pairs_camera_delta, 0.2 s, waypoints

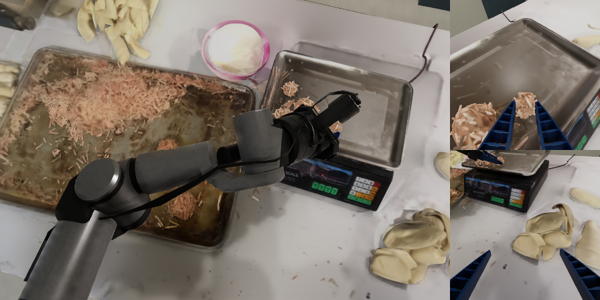R 393 290 617, -13 -56 82, 99 -10 9, 101. L 240 -48 753, 68 -20 71, 52 81 -28, 26. Camera 820, 0 -34 -94

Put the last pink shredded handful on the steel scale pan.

L: position x=+0 y=+2 z=+5 rotation rx=-0.2 ry=+0.2 rz=+0.0 grip=-2
